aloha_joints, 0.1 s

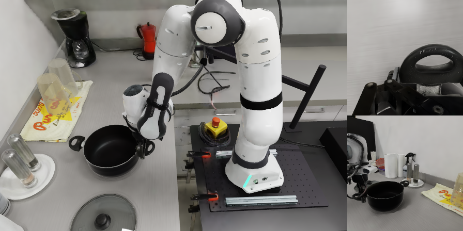R joints -20 17 1 -149 -5 165 -5, 400 -131 79, -4 2 -100, 14 99 1, 88. Camera 299 528 929, -3 -72 -70, -100 4 0
[-0.358, 0.301, 0.022, -2.598, -0.079, 2.876, -0.083, 1.00]

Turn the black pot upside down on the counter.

[-0.347, 0.296, 0.013, -2.595, -0.110, 2.855, -0.047, 1.00]
